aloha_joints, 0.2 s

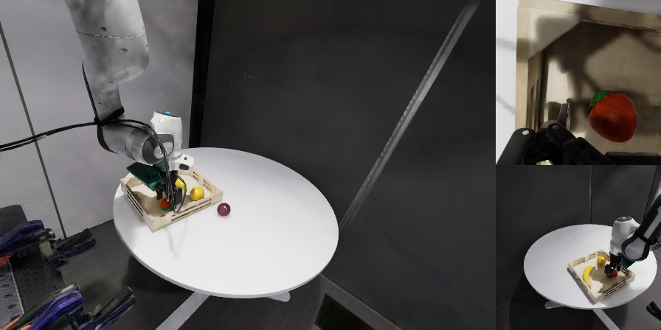R joints 2 41 5 -124 -12 165 18, 528 91 26, 0 0 -100, -2 100 0, 82. Camera 196 -428 532, 77 47 -44, 59 -78 20
[0.040, 0.718, 0.094, -2.166, -0.211, 2.880, 0.310, 0.92]

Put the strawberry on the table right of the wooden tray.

[0.039, 0.712, 0.096, -2.169, -0.211, 2.878, 0.310, 0.48]
